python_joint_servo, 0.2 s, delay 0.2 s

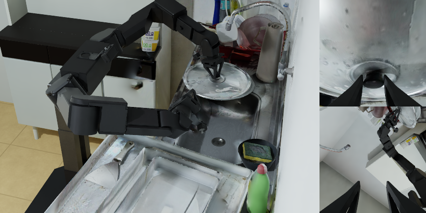R joints -124 49 133 -87 134 -23 64, 570 -160 299, -2 100 9, -67 6 -74, 43. L joints 111 -58 -115 97 -78 -13 67, 594 321 102, 24 -9 -97, 38 93 1, 33. Torso joints 100. Base. Camera 830 -1436 1181, -22 78 -58, 96 28 0
right.servo_j([-2.171, 0.854, 2.313, -1.515, 2.343, -0.399, 1.115])
right.gripper.move(0.043)
left.servo_j([1.940, -1.015, -2.000, 1.688, -1.369, -0.231, 1.174])
left.gripper.move(0.033)
torso.move(0.100)
base.move(0.000, 0.000, 0.000)

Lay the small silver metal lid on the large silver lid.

right.gripper.move(0.044)
left.servo_j([1.923, -1.097, -1.974, 1.611, -1.411, -0.088, 1.195])
left.gripper.move(0.000)
base.move(0.000, 0.000, 0.001)
